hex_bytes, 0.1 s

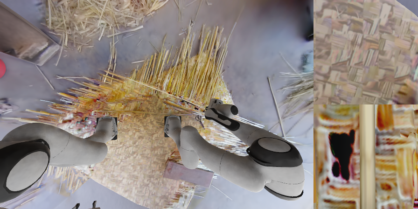R 631 825 -47, 0 100 -1, 33 1 94, 8. L -341 561 -590, 0 100 2, -100 0 -1, 78. Camera 908, 14 99 -1, 99 -14 0

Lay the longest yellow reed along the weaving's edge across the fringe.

8017FE878806803803FFF800800800800800800000
